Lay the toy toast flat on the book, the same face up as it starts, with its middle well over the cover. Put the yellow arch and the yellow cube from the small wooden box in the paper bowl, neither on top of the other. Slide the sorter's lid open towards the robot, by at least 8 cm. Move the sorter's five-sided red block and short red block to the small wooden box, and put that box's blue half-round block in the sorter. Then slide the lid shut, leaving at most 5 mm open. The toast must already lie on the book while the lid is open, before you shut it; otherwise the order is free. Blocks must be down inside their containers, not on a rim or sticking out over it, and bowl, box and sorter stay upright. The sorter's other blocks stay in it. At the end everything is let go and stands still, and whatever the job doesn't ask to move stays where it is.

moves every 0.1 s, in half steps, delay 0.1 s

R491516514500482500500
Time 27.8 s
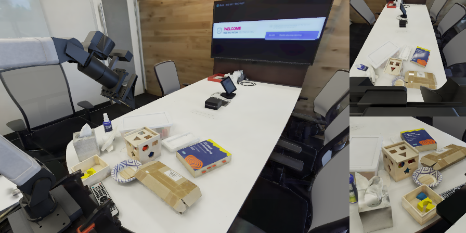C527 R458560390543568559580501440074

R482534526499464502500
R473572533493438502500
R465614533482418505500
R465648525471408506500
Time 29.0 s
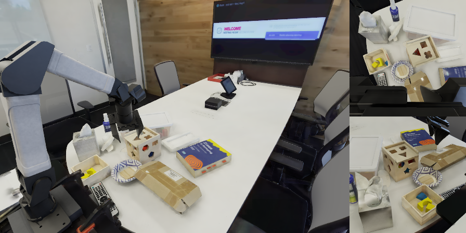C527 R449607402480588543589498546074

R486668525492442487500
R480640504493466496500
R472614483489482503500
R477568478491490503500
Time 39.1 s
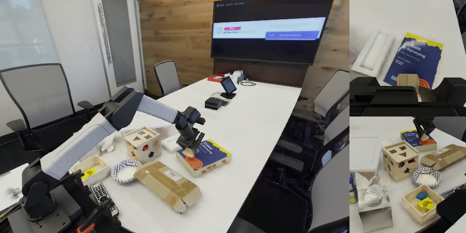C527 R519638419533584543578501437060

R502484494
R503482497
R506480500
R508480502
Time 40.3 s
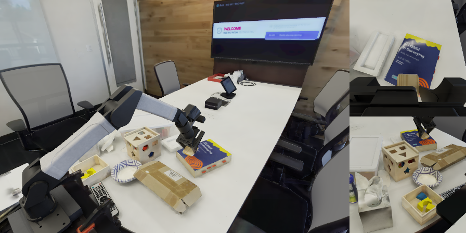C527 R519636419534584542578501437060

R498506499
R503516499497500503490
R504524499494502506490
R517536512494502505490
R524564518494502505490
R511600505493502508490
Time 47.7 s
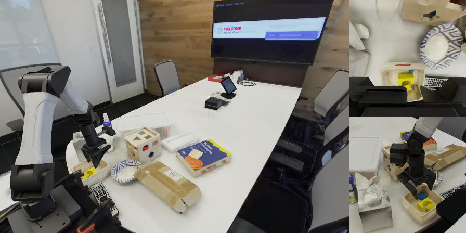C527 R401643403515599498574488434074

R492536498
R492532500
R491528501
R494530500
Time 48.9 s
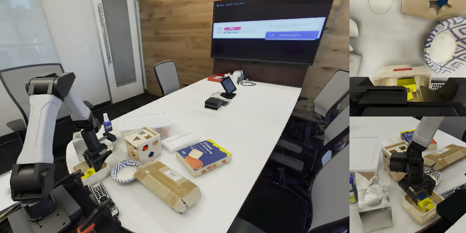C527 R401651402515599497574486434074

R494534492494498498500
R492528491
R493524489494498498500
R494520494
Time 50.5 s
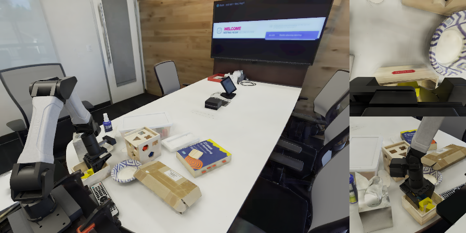C527 R400656401516599495574484435061

R501500498500500500480
R501502498500500500480
R500494500
R502488501
R503470503
R506452508497500501490
R506418506496500501490
R506384506496498501490
R514366515501476503490
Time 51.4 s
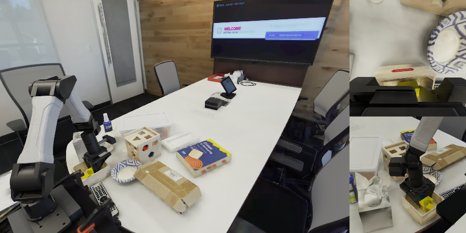C527 R400652401517598493574483435061

R525366520505456506490
R547412519506420506490
R565458512506392508490
R577484501501376509490
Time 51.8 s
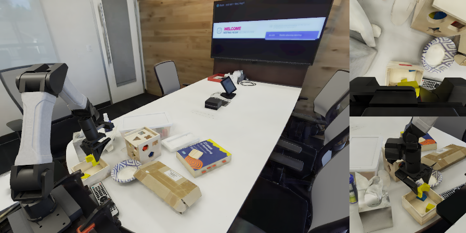C527 R402637405516599499584486447061

R580492498501368509490
R579486504501364509490
R575478515506362508490
R576476519507360511490
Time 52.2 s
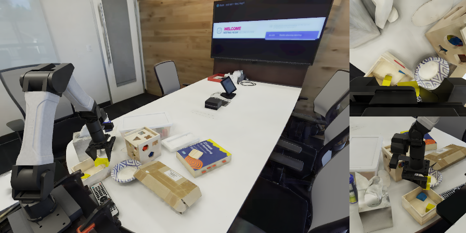C527 R415638404509600503599491509061

R575478515505360510490
R577482509503362509490
R575484509503362509490
R571494516506376506490
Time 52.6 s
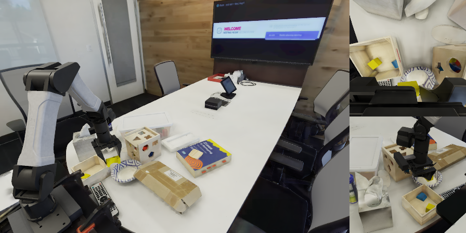C527 R426638404500600505575497566061

R569502521510388503490
R543518511506426502490
R520534502501458503490
R501534496499478504490
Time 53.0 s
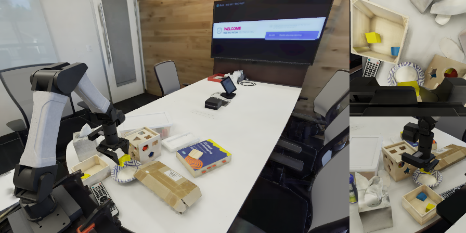C527 R436639406496600506540496592061

R497526491499488504490
R495510494501492504490
R496502499501494503490
R496500499501494503490
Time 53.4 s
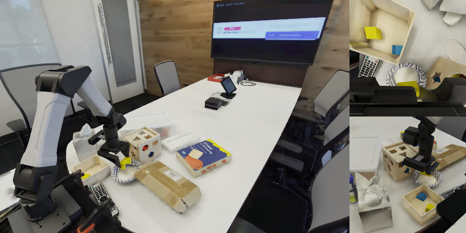C527 R436642406495600505535497594061

R497500497501496504490
R497500497
R497500497
hold
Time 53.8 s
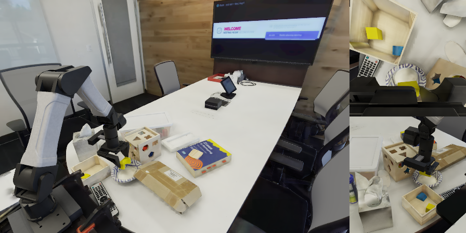C527 R435643406494600505533497594061

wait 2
R503496499
R503496499
R504508508505500497490
R506520514508500496490
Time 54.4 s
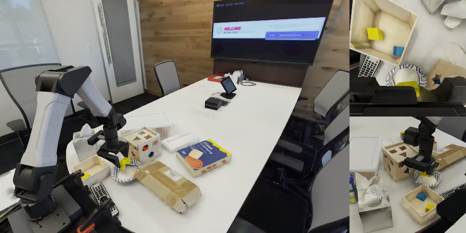C527 R435643406493600505532497595061

R506540514508500496490
R505558512505500497490
R502566501
R499562491498500499490
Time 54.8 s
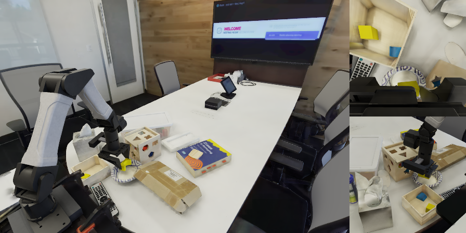C527 R435648407493599508532494594061

R499544491496500499490
R501530496498500499490
R502518501
R503512503
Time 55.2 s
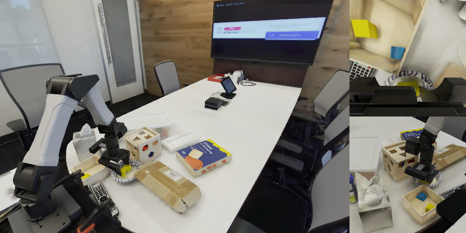C527 R435654405493600506532497595061

R501512503500500500514
R502512501498500499512
R502512501498500499511
R502512501
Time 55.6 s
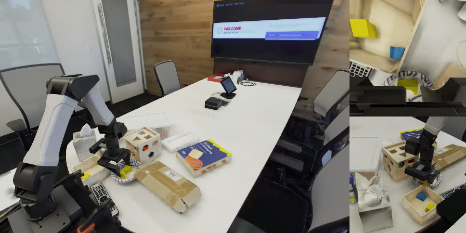C527 R435654405493600506532497595073

R501508503
R504502508
R505498512
R503496509
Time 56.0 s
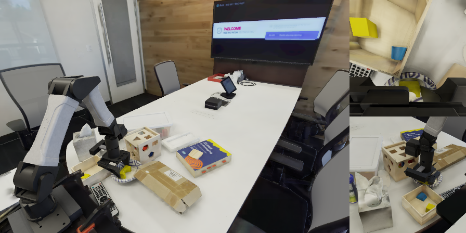C527 R434656404492600504532498595071

R503498505
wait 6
R499494497
R499488497
R496470492
R493454487
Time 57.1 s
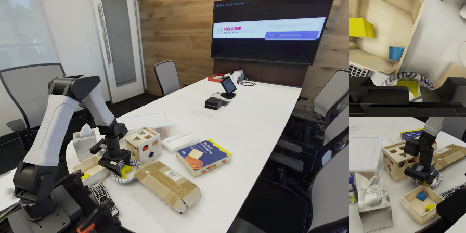C527 R435655405493600506532497595071

R487426488499510502500
R483402488503520505500
R473414506515556511500
R462438515528588517500
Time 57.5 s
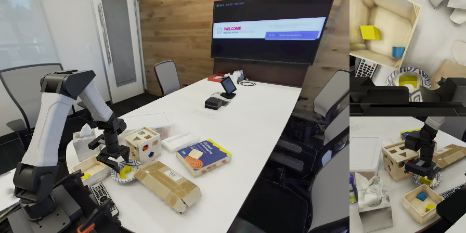C527 R435646405493599507537496593071

R452466506528608524460
R449478503530616526460
R451474508533618523465
R455468515538618518486
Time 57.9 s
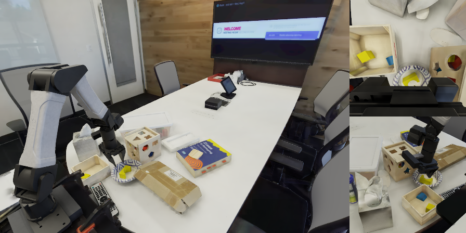C527 R431642403494598520577492564026

R461464519541620515507
R463466518543622511500
R465468510541624509500
R468470503541624504500
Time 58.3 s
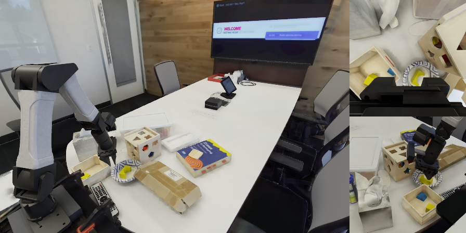C527 R426640401503594533598491519021

R467472498541622502500
R468472494542622499500
R463480499540608500500
R461486503537594501500
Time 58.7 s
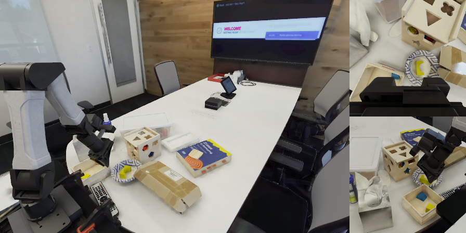C527 R419639397527589538591490459021

R470500503528560505500
R480512498517534507500
R492512493508516507500
R495510494503510503500
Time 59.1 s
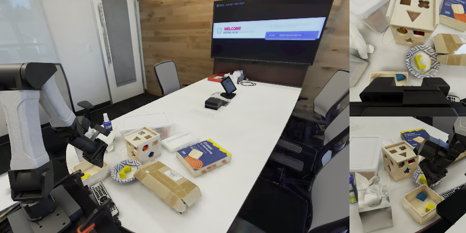C527 R414639397536585538576496436021

R495504496503506503500
R496502499
hold
R497500497
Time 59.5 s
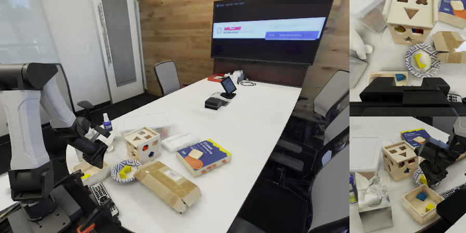C527 R413640397536585538575497434021

R497500497
R497502495
hold
hold
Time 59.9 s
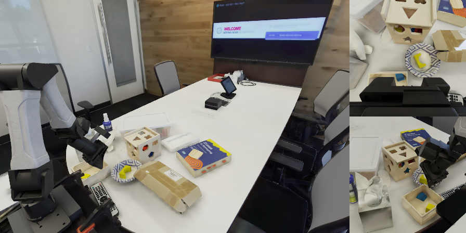C527 R413640396536585538574498433021

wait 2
R501498511502498501500
R500500519506494502500
R503506530508492500500
R505512539508490500500
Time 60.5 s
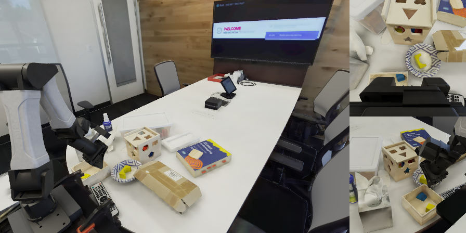C527 R413640397536585539574499432021

R507526531506492502500
R506532529504494501500
R504532528504494501500
R503532530504494501500
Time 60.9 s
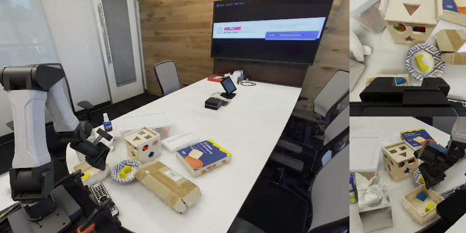C527 R415645398536584540575500434021

R504526526504496501500
R504520520502496501500
R503512511500496500500
R503508503498496499500
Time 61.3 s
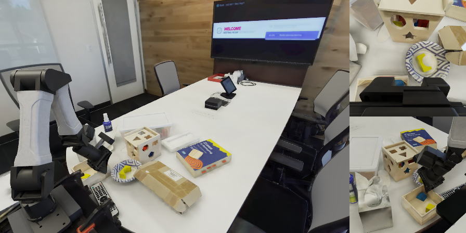C527 R415650399536584539575499434021

R503504505498496499488
R503502505498496499488
R503502505
R503502505497496501505
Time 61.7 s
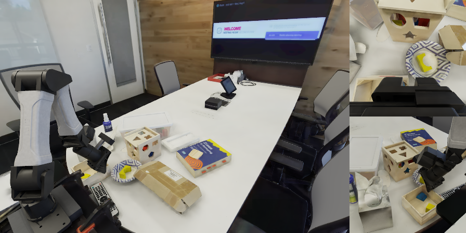C527 R415650399536584539575499434007

R503502505
R503502505
R501502504
R498504506500498500500
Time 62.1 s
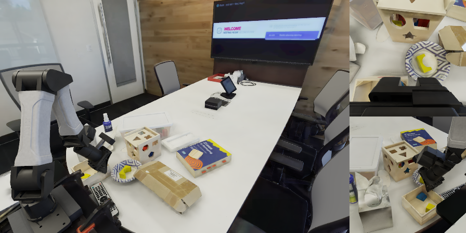C527 R416651399536585539575499434009

R498506508502498501500
R498512508
R498516512506500502500
R498518512
